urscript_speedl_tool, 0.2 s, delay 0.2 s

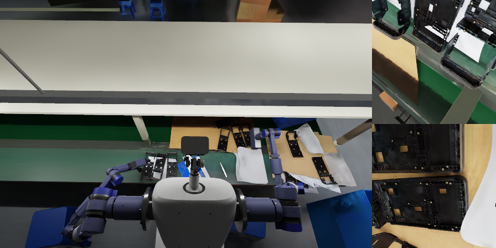R 518 1304 634, 1 97 26, -1 26 -97, 80. L -293 1254 443, 51 73 46, -79 61 -7, 80. Camera 1398, 0 85 52, 100 0 0

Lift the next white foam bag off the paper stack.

speedl(in_tool([-0.001, -0.015, 0.050, 0.00, 0.00, 0.00]), a=5) # right
rq_move(5) # right
speedl(in_tool([0.000, 0.000, 0.000, 0.00, 0.00, 0.00]), a=5) # left
rq_move(8) # left
